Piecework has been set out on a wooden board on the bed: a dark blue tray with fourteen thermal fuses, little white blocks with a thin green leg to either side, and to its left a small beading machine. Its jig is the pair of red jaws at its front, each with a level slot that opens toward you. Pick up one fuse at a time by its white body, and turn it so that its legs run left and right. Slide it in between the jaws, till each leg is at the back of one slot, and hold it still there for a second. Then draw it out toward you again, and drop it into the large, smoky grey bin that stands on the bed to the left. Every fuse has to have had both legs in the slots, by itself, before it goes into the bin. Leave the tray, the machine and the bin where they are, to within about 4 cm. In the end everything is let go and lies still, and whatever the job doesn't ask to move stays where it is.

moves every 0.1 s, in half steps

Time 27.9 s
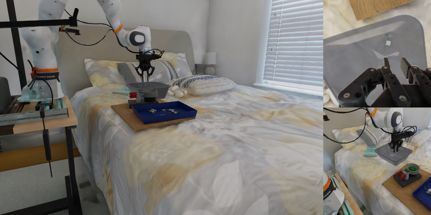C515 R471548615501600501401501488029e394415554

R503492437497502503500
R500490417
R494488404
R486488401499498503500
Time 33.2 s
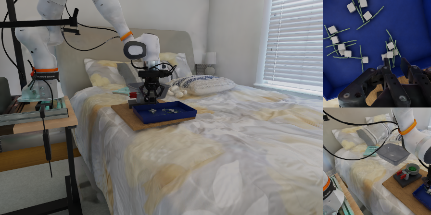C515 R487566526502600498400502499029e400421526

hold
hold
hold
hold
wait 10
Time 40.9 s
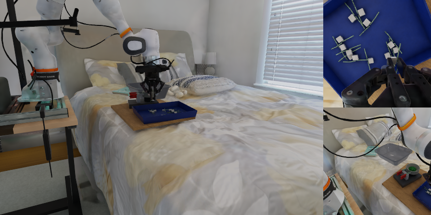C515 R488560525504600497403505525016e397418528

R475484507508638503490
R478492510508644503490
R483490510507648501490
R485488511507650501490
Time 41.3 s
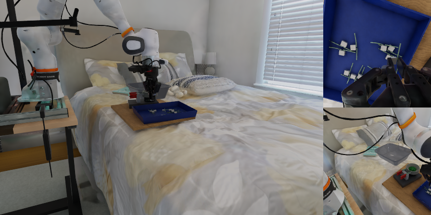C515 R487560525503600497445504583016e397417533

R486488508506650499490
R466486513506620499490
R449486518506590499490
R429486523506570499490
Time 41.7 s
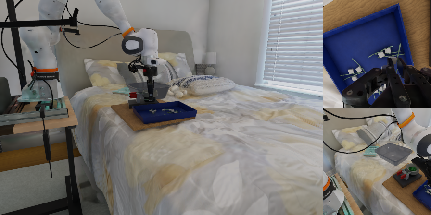C515 R484560526502600497501503600016e397416539

R418486523506564499490
R410484525506560499490
R409484527506558499490
R409482527506558499490
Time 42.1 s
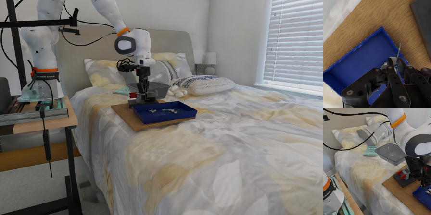C515 R475560528502600496531503595016e392412541

R410482529505558498490
R409482527505558498490
R409484527505558498490
R409484527508558499490
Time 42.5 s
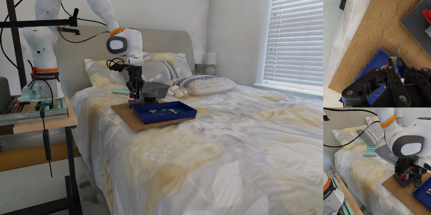C515 R464559531503600496557502582016e386408544

R410484529508558499490
R412484528508558499490
R412484528505558498490
R415484536505558498490
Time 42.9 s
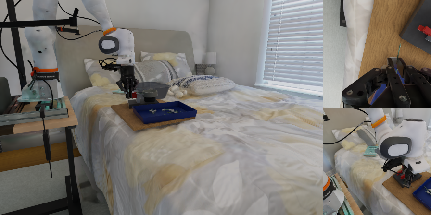C515 R453559533503600496579500562016e381405545

R418486543505556498490
R430488555505556498490
R442490561505556498490
R454494569505552498490
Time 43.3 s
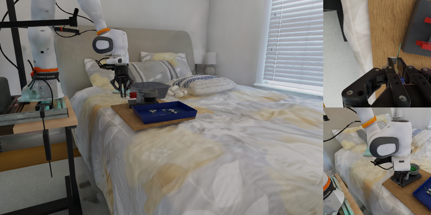C515 R445559541504600496593498536016e376403547

R464496571504546500490
R475496553504530500490
R485496546503518501490
R493496538503508501490
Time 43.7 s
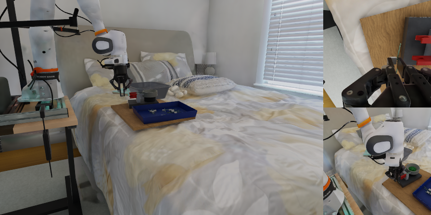C515 R443560550504600497598497521016e374402550

R497498537
R499498533
R507500525
R513500518
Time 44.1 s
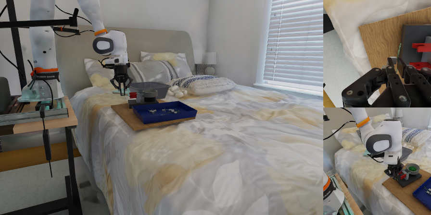C515 R443559553504600497598496521016e374402551

R517502514
R520504511
R516506511
R509506509
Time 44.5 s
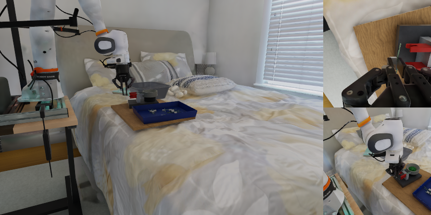C515 R446559554506600497598495521016e375403551

R501506508
R499506507502502505490
R497504508502502505490
R500506509502502505490
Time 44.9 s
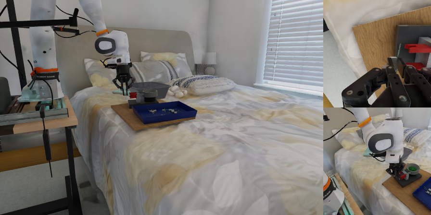C515 R446559555505600497598495521016e375403552

R503508507
R506508504
R504506500
R503504497
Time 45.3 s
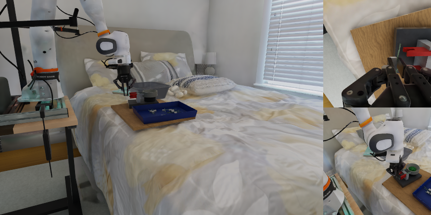C515 R447560556505600497598496520016e376404553

R500502496
R498502496
hold
hold
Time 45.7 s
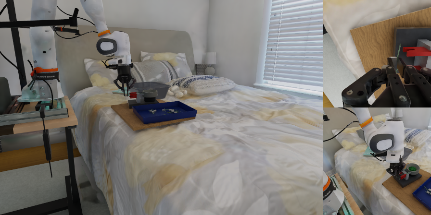C515 R447560556504600497598496520016e377404553

hold
hold
hold
hold
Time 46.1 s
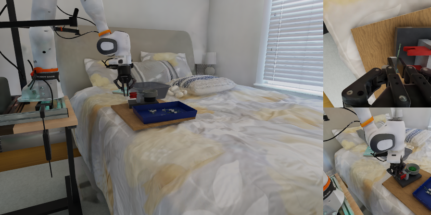C515 R447560555503600498598497520016e377404553

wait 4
R504500500500498500490
R512500501501496502490
R512500501
R513500501
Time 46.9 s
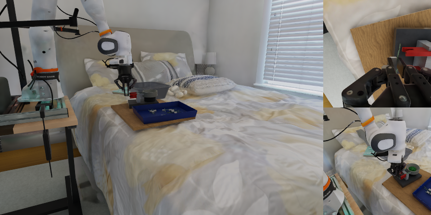C515 R448560556503600498598498522016e377404553

R515502500
R511502500
R507502501
hold
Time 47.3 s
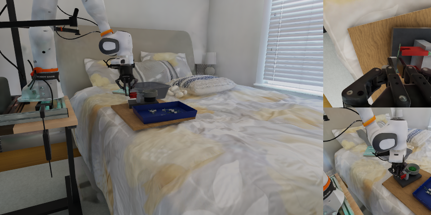C515 R449560556502600498597498522016e378404553

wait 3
R506500499
R511500500
R516500502
R519500503
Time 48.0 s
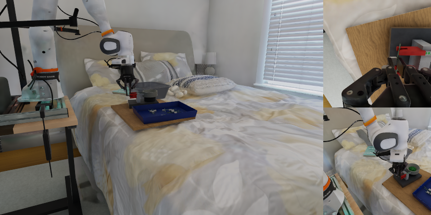C515 R450560556502600498597498522016e379405553

R520502504
R517502503
R514502502
R512502501
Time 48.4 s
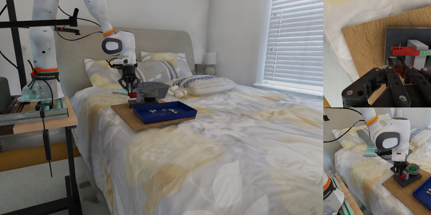C515 R453560557502600498597498522016e380406554

R509502500
R504502500
hold
hold
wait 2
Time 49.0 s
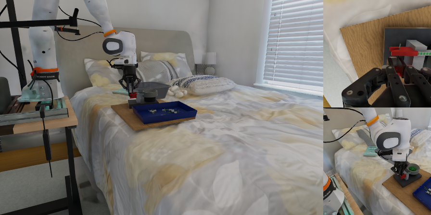C515 R453560557502600498597498522016e381406554

hold
hold
hold
hold
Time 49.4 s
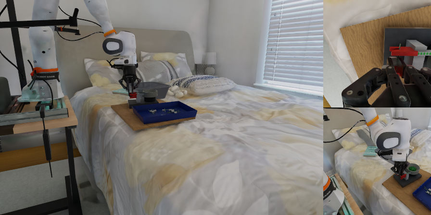C515 R453560557502600498597498522016e381406554

hold
hold
hold
hold
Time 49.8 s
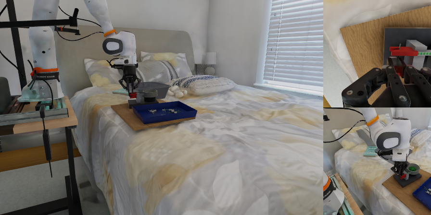C515 R453561557502600498597498522016e381406554

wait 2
R490500498
R478502495
R458502490
R440502487
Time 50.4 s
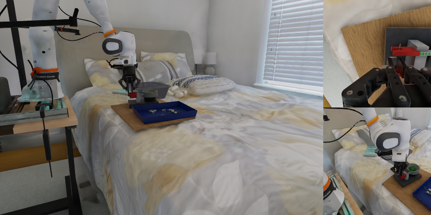C515 R453561557502600498597498522016e380406554

R418494484
R393490480
R396462487
R416430503
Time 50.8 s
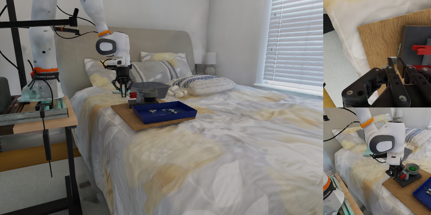C515 R443561553501600497597500522016e376403551

R450410531503498497490
R467404554
R490424575504498500490
R503450584
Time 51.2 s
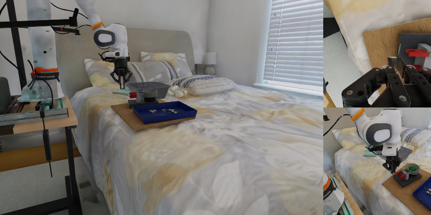C515 R442550560502600499597498524016e365399546

R515472588500496500490
R525488590
R530498592
R535504589499500503490
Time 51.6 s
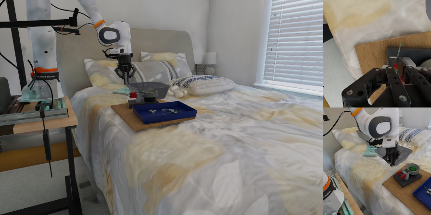C515 R446546573503600500596497527016e365399549

R538508590498500505490
R540510589
R542510589497500503490
R542508589497500503490
